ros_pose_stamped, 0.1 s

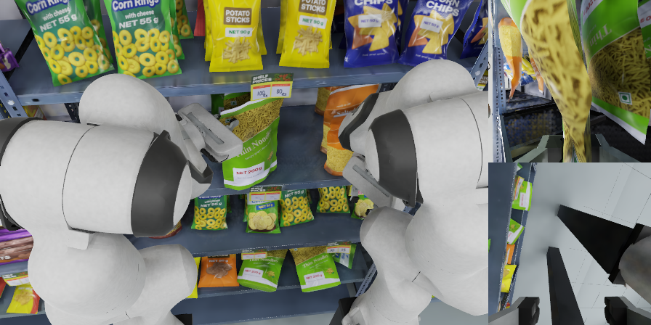R 251 -283 66, -33 31 -89, -92 -31 23, 51. L 433 59 245, 56 -83 -1, 83 56 3, 14. Camera -290 96 865, 67 -7 -74, -10 -99 0
right_pose: {position: {x: 0.2512, y: -0.2832, z: 0.0658}, orientation: {x: -0.775, y: 0.589, z: 0.229, w: 0.024}}
right_gripper: {position: 0.0511}
left_pose: {position: {x: 0.4335, y: 0.0588, z: 0.2455}, orientation: {x: 0.343, y: 0.624, z: -0.318, w: 0.626}}
left_gripper: {position: 0.0144}

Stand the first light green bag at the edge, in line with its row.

right_pose: {position: {x: 0.2512, y: -0.2832, z: 0.0657}, orientation: {x: -0.775, y: 0.589, z: 0.228, w: 0.024}}
right_gripper: {position: 0.0539}
left_pose: {position: {x: 0.4311, y: 0.0669, z: 0.2296}, orientation: {x: 0.344, y: 0.616, z: -0.319, w: 0.633}}
left_gripper: {position: 0.0114}
